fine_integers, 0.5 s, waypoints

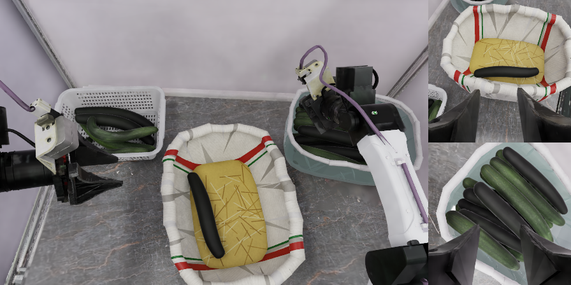R 513 -271 252, 70 5 -72, 46 -80 38, 47. L 281 191 414, 29 -90 -32, -95 -32 2, 43. Camera 70 20 888, 49 -1 -87, 0 -100 1
51331,-27141,25202,26013,8856,10804,4734,28076,19060,41382,17152,-12169,12147,4309

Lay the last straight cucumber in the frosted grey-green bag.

39596,-9956,23944,29840,6523,9374,4766,28089,19060,41392,17147,-12171,12151,4320
